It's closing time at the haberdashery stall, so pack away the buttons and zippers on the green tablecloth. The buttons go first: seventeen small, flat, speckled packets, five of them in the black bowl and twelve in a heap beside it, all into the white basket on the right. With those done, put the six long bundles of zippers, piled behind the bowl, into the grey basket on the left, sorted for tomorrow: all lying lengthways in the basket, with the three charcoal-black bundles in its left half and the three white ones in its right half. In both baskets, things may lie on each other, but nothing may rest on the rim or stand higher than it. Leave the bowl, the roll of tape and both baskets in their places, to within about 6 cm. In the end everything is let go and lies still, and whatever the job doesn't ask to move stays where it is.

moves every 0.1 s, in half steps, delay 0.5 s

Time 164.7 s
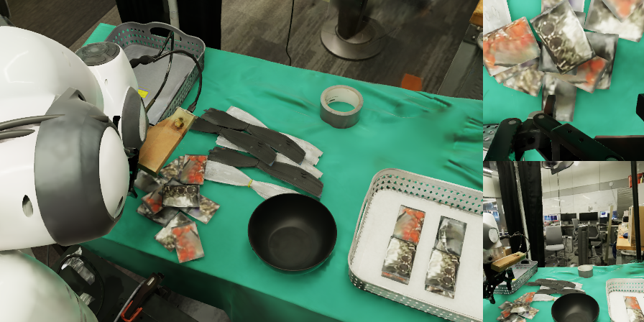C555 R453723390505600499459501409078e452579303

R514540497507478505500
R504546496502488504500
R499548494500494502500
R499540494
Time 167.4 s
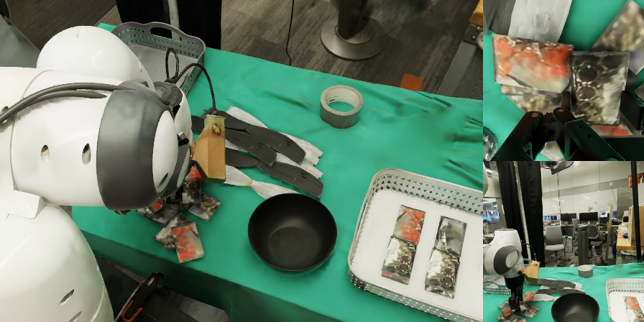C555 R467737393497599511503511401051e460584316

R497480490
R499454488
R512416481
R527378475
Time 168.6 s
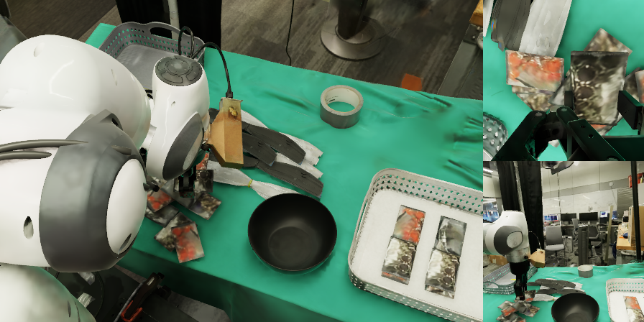C555 R477719389495600509504509400046e456579300

R638450451496586496490
R626460458494596497490
R615468464494602499490
R611476468494604499490
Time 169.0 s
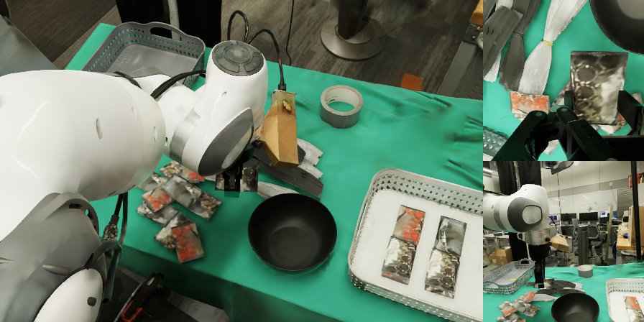C555 R499704380496599511497511401046e452577286

R611486470492604501490
R612490472492606501490
R612496472492606501490
R614500472492606501490
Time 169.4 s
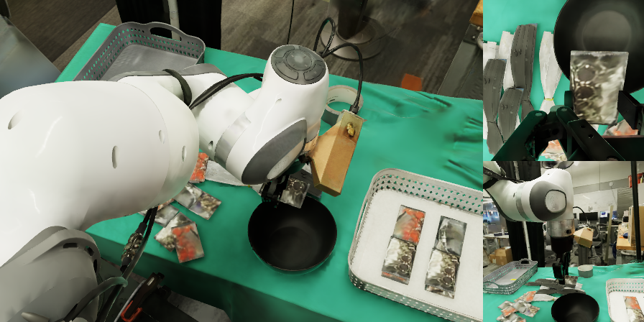C555 R518699372500599511464510407046e453577284

R618508471494606501490
R622514471494606503490
R635530467494606503490
R647542468492606503490
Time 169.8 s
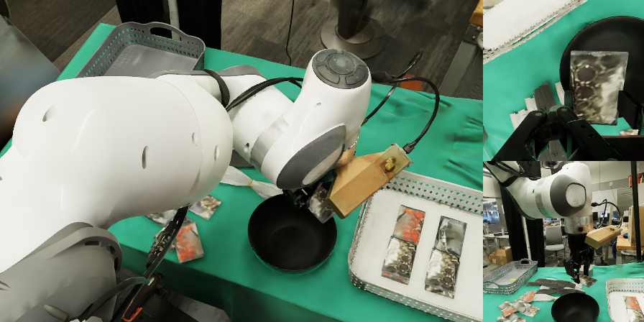C555 R536697366505600508418509443046e457577288

R646564470492582501490
R642580475492560501490
R621592485494536499490
R604596495496520496490
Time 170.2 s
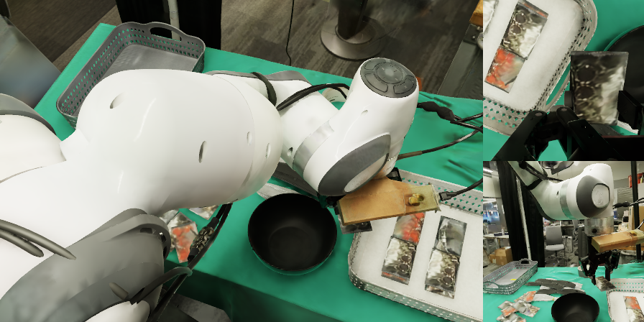C555 R552700361506600504401506492046e466578293

R573588502496510496490
R551576507498508496490
R535554508498506496490
R525536509500504496490
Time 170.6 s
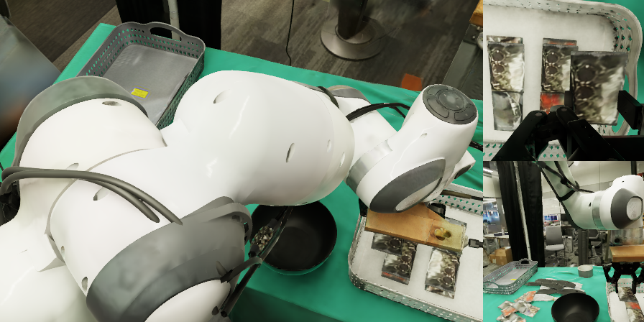C555 R570709354504600500405504530046e480583301

R513514505499504494518
R502498500499504494518
R500488500500504496518
R500484498500504496511
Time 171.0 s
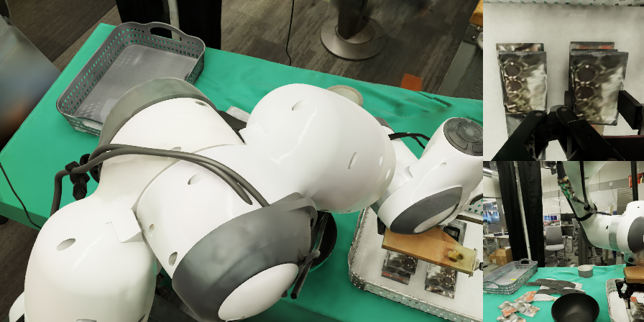C555 R579725353503600499406503535046e492591307

R500484498500504496500
R500484498500504496500
R500484498500504496500
R500484498500504496500
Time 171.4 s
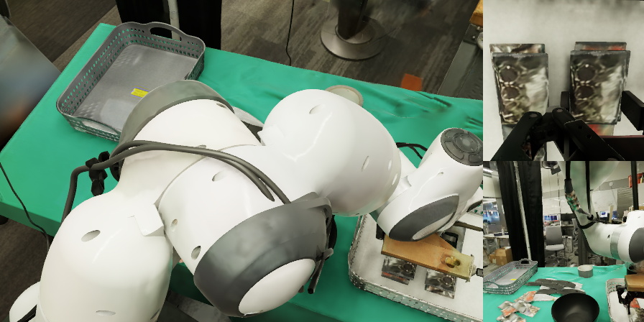C555 R580730353503600498406504535053e496593309

R500484498
R498486498
R496490496
R496494496
R496498496
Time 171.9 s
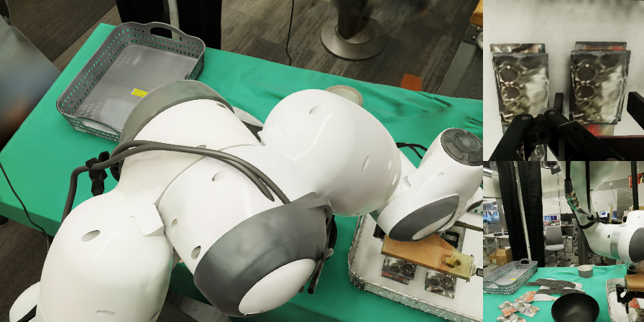C555 R580730353503600499407504535064e495593309

hold
hold
hold
hold
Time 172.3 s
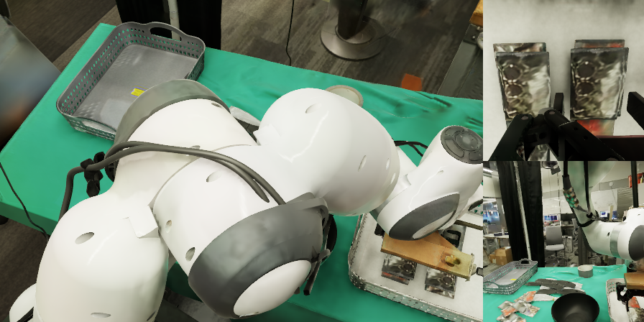C555 R580728353504600499407505537064e495592308

hold
hold
hold
hold
